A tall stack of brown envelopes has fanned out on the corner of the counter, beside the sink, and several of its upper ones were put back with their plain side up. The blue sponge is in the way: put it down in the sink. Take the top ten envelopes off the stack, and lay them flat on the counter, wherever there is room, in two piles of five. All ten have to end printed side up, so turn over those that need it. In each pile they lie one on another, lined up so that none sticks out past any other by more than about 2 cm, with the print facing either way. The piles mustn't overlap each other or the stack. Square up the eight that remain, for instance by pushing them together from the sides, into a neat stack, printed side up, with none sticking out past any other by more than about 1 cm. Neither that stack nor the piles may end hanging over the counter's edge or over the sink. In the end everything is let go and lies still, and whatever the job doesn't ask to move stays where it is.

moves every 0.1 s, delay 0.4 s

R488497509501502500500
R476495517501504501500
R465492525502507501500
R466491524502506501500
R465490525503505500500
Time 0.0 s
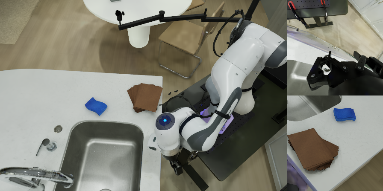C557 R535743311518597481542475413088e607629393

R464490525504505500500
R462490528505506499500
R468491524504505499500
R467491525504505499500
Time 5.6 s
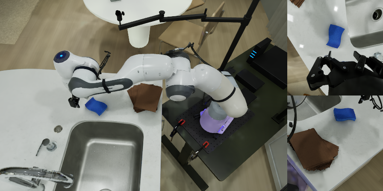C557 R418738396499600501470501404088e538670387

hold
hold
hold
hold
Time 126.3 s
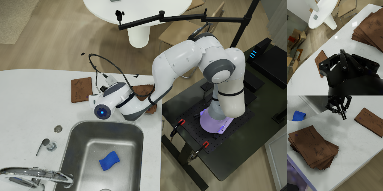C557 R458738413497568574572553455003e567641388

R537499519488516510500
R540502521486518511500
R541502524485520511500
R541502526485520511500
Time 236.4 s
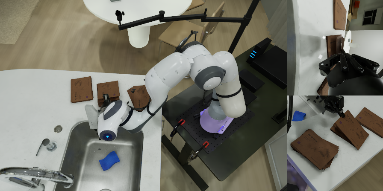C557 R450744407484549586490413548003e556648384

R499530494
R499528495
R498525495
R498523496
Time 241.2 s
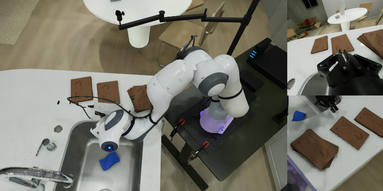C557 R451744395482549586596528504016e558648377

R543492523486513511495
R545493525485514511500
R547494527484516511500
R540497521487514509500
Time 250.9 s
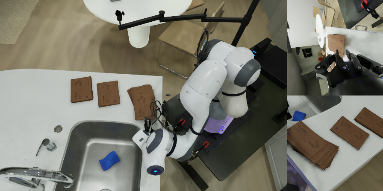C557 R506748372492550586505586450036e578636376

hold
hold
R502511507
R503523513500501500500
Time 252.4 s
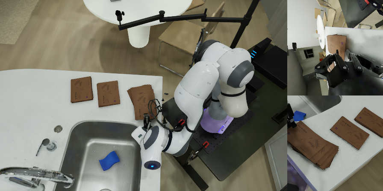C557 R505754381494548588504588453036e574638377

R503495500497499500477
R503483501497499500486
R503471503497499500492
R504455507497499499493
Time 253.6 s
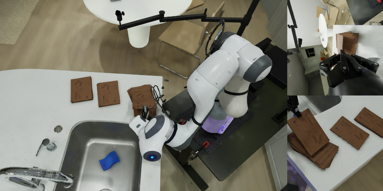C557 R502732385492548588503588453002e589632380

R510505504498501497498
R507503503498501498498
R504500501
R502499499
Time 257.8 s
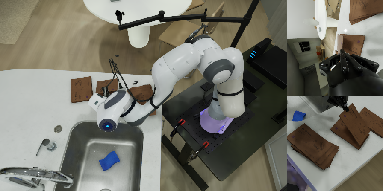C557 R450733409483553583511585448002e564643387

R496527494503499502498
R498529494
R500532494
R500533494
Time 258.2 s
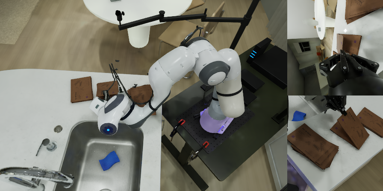C557 R450740408483552583510585449002e560645386

R500530496
R500527497
R500526499
R500526499
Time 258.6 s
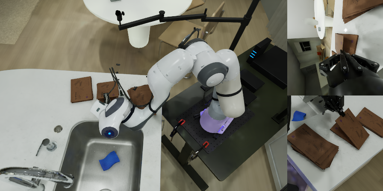C557 R450743407482551584510586450003e559646386

R501526499
R501527499
R501525500
R501523501
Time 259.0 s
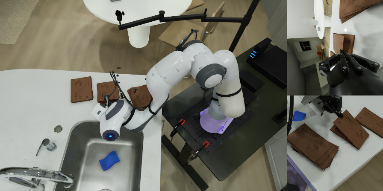C557 R450747405482551584510586450004e557647385

R500520501
R500518502
R500517502
R500517502
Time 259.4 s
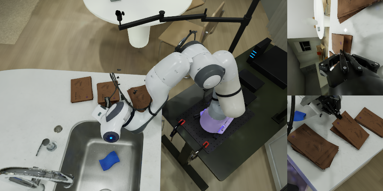C557 R451749405482551584510586450005e556648385

R499515502
R499512501
R498506501
R498500500
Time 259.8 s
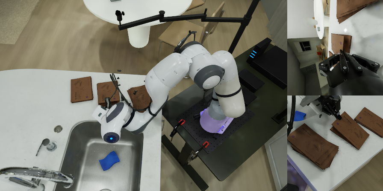C557 R451750405482551584510586450006e556649384

R498497500
R498496499
R498496499
R498496499
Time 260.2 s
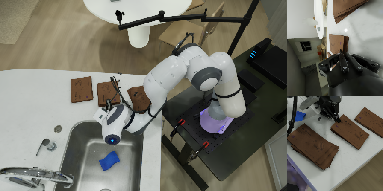C557 R451755405482550585510587451007e554650384

R498496499
R498496499
R499496499
R499497499
R500497499
R501498499
R501498499
R501498499
R502498499500500499514
R502498499500500499509
R502498496500500499509
R503498495
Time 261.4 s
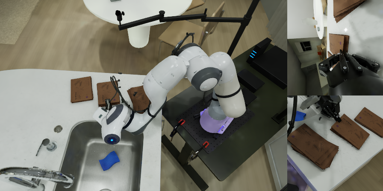C557 R450754405481550585509587451007e554651384

R505495486
R507491479
R509476473
R511460471
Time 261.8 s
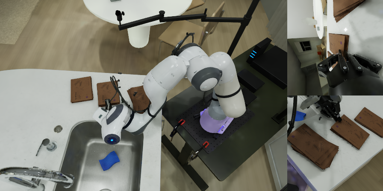C557 R450754405481550584509586450016e554650384

R524461486496502497514
R536469502490501495514
R541480514489500494512
R548488522486499494514
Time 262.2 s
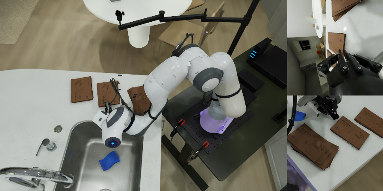C557 R450752398479551583510586450016e555649383

R553491525484498493511
R550493521485498494511
R552492521484497494512
R555493520483497494511
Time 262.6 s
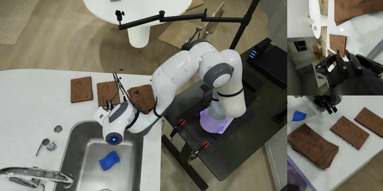C557 R456744396481559578513581442031e564643383

R551495518485498495511
R553496520485498495513
R554498521484497494509
R551500519484497494507
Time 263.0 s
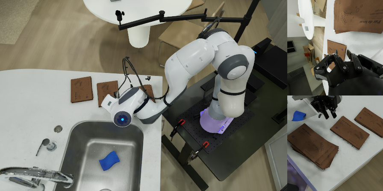C557 R467742401483573567519569430045e578635388

R552502520484498495508
R553504520484498495508
R553507518484498495506
R553510518484497495507
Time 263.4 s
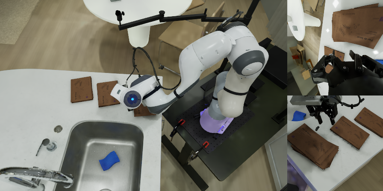C557 R479742406486584553525555420062e592631389

R553512518484497495507
R554514517484497495507
R541510511488498496500
R540511509488498497506
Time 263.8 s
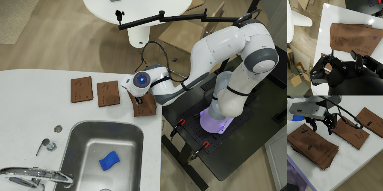C557 R491743412490592538529540413070e604629390

R540513508487498496506
R545517510485497496500
R536513506489498497500
R535513505489498497504
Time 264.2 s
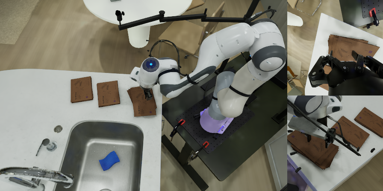C557 R504747418493597525533526409078e614629392

R533513503489498497500
R533514503488498497500
R531513504489499497500
R523509500492499497500
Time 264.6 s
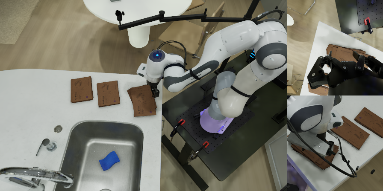C557 R514751422497599513535514407083e619630394

R515509496495499498500
R508510494496499498500
R505512493497500499500
R503513494
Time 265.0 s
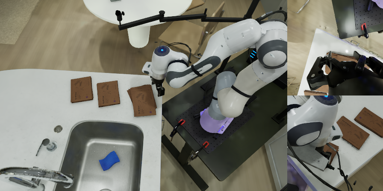C557 R522755425499600504537504407088e622630396

R503512496
R502513496
R502513497
R501514497
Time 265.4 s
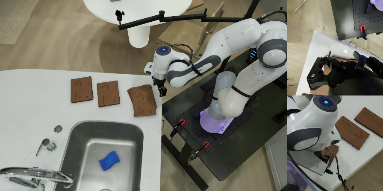C557 R524757425499600502538502408088e623630397

R501512497
R501510497
R502507497
R502505498
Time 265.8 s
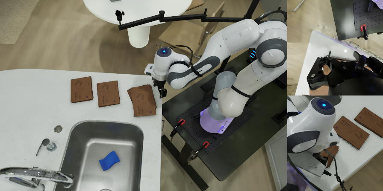C557 R524760425498600502538502408088e622630397

R502504498
R502504498
R501504498
R501503498
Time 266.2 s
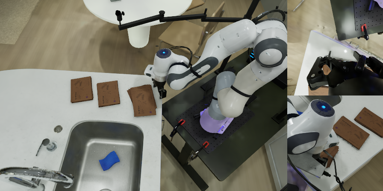C557 R524761425499600502538502408088e620630397

hold
hold
hold
R499498501
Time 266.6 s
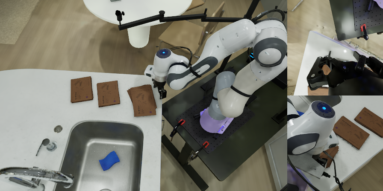C557 R524762424499600500538501407088e619630398

R499498501
R499498501
hold
hold
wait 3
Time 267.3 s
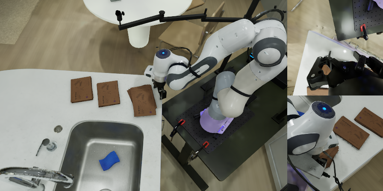C557 R524763424500600500538500407088e619630398

hold
R497500500
R492499500
R489499500
R487500500
R487501500
R487502500
R490502500
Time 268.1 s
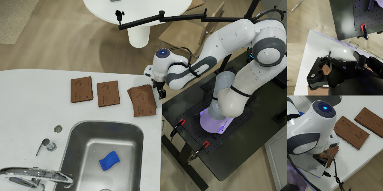C557 R523762424499600500537500407088e618630398

R491502500
R491502500
R492502500
R491502500
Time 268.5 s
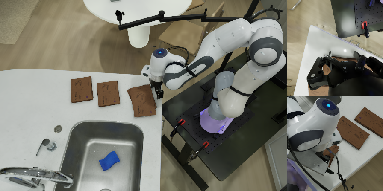C557 R520761424499600500537500407088e615630398

R491503500
R492503499
R494503499
R496503499
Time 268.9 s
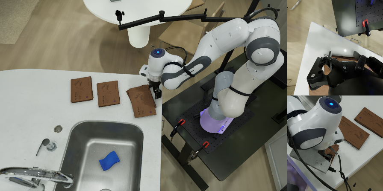C557 R517761424499600500537500407088e613629398

R498503499
R500503499
R500503499
R500503499
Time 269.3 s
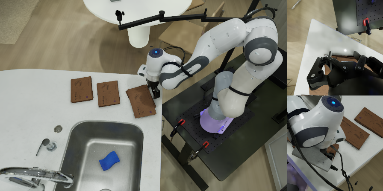C557 R515761424499600500537500407088e611629399

R500502499
hold
hold
hold
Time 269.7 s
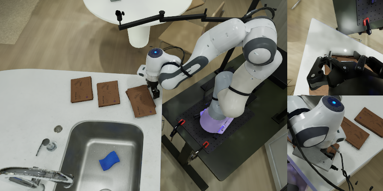C557 R515761424499600500537500407088e610629399

hold
R500498501
R500498501
hold
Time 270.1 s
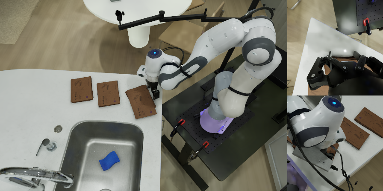C557 R515762424500600500538500407088e609629399

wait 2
R502499503500498500500
R502499506500496500500
R502499507500495500500
R503501509500495500500
R503502510500495500500
R503502509500497500500
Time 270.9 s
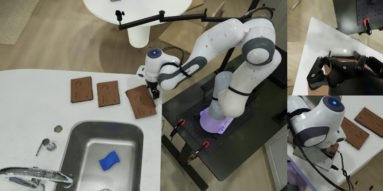C557 R514762424500600500539500408088e609629399

R503502507
R502502506
R502502505
R502502505
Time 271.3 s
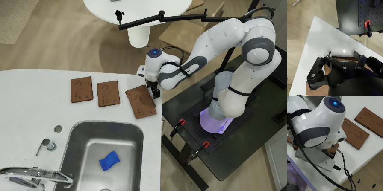C557 R515762425500600500543500410088e609629399

R502502505
R501502504
R501502502
hold
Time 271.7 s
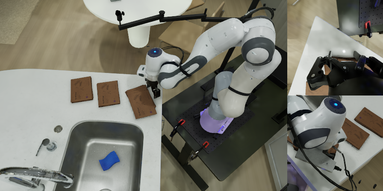C557 R515762425500600500544500410088e609629399

hold
hold
R496499500
R494499499
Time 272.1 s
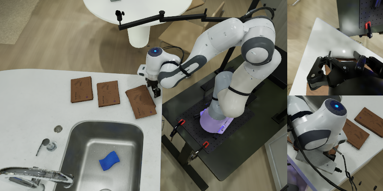C557 R515763426500600499544499410088e609629399

R491498498
R488498497
R487497496
R486497495
R486497494
R486496493
R489497492
R492498492
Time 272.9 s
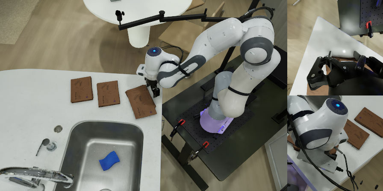C557 R514762427500600500544500410088e607629399

R495498492
R496499492
R496499492
R497499493
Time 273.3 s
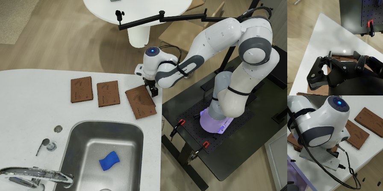C557 R511761427499600501545501411088e606629399

R498499495
R500500497
hold
hold
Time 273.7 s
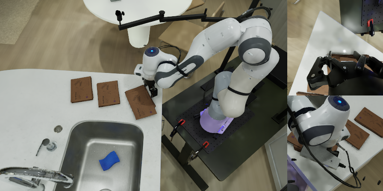C557 R510761426499600501545501411088e606629399

hold
hold
hold
hold
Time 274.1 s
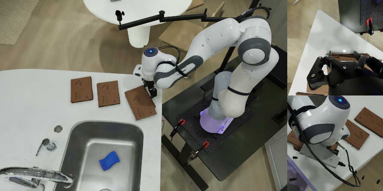C557 R510761425500600500544500410088e605629399

R502489501
R503479502
R492476492
R481474482
R478479479
R473487473
R470494472500499500500
R468499473
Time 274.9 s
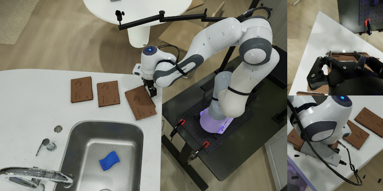C557 R509758424501600500544499410088e606629399

R465502473
R462503473
R463503474
R463503476
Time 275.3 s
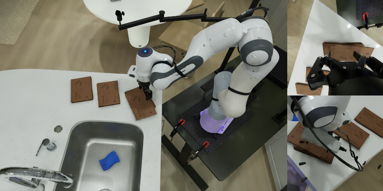C557 R502753416499600499545500411088e604629398

R466503479501499499500
R470503483
R475503487
R481502493
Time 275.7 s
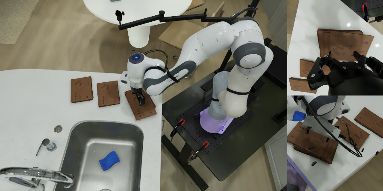C557 R492754406500600499545500411088e596630396

R484502496
R486502498
R488503499
R488503499
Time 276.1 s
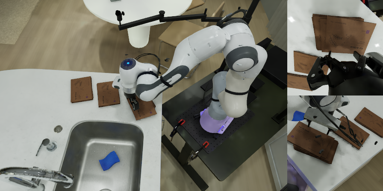C557 R483755399500600500546500411088e588632394

R489503499
R489503498
R489503498
R492502500
